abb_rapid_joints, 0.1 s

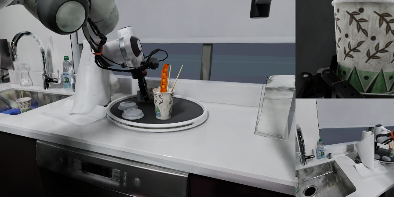R joints -31 56 39 -74 -55 129 -95, 799 -100 46, 25 -19 -95, -87 -47 -13, 68. Camera -49 -541 310, 86 44 -27, 46 -89 0
MoveAbsJ [-31.2,56.3,38.8,-74.0,-54.9,129.3,-95.2], vmax, fine, tool0;
g_MoveTo 68.4;

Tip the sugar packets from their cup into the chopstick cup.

MoveAbsJ [-31.4,54.6,37.8,-76.7,-54.7,129.9,-94.1], vmax, fine, tool0;
g_MoveTo 57.9;
